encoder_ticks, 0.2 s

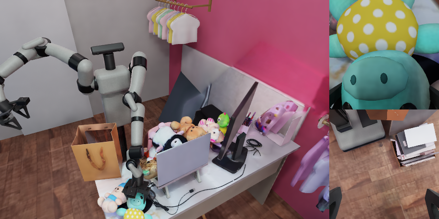R joints -69 138 -79 -99 33 -37 -84, 126 -490 406, 14 38 -92, 94 -35 0, 89. L joints -53 -33 -112 0 98 29 -11, 591 -102 91, 36 -29 -89, -62 -78 1, 79. Torso joints 682. Base. Camera 1144 -242 1013, -73 39 -56, 48 88 0
1259,3623,1147,918,2428,1626,1097,89,1446,1675,771,2050,3163,2376,1920,79,682,0,0,2048

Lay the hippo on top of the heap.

1259,3623,1147,918,2428,1626,1097,89,1328,1768,804,1845,3236,2376,1988,73,681,0,0,2048
